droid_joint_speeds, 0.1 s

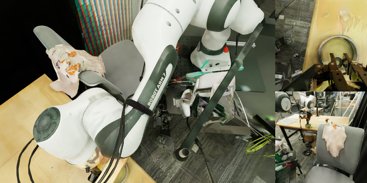R joints 40 47 16 -67 9 108 75, 411 616 35, -31 15 -94, 46 89 -1, 19. Camera 336 652 686, 2 -46 -89, -100 -7 1

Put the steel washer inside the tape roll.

[0.00, 0.07, -0.01, -0.06, 0.00, 0.12, -0.03, 1.00]
